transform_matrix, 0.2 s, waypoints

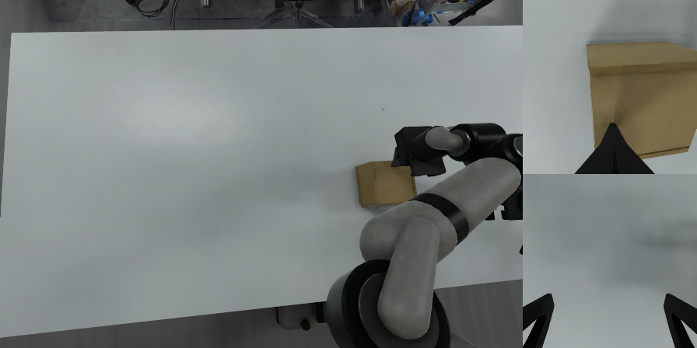R 314 -186 96, 2 0 -100, 1 100 0, 89. L 414 20 98, -17 0 -99, -99 1 17, 0. Camera 347 381 624, 12 -8 -99, -7 -100 7
right matrix: -1.000 0.010 0.020 0.314 0.010 1.000 0.001 -0.186 -0.020 0.001 -1.000 0.096; gripper: 0.089
left matrix: -0.007 -0.985 -0.172 0.414 -1.000 0.007 0.001 0.020 0.000 0.172 -0.985 0.098; gripper: 0.000

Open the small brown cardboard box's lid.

left matrix: -0.006 -0.987 -0.162 0.415 -1.000 0.006 -0.002 0.020 0.003 0.162 -0.987 0.095
